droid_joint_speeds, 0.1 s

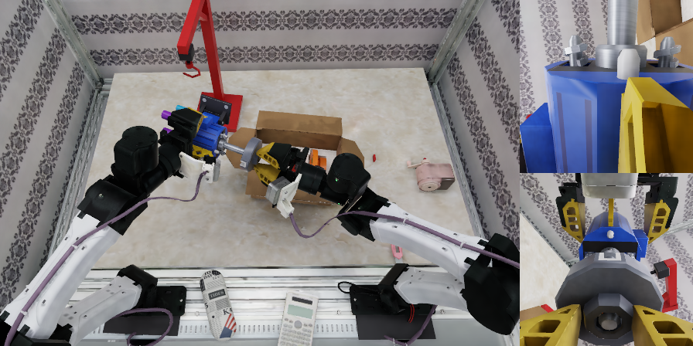R joints 45 67 36 34 -22 -68, 231 13 302, 39 92 5, 30 -18 94, 32. L joints -26 52 56 -24 2 90, 283 148 320, 82 -46 -35, -30 18 -94, 86. Camera -169 3 956, 49 2 -87, 0 -100 -2

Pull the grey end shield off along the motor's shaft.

[-0.17, -0.49, -0.20, -0.31, -0.21, 0.06, 0.78, 0.01, -0.01, -0.04, 0.05, -0.02, -0.06, 0.51]
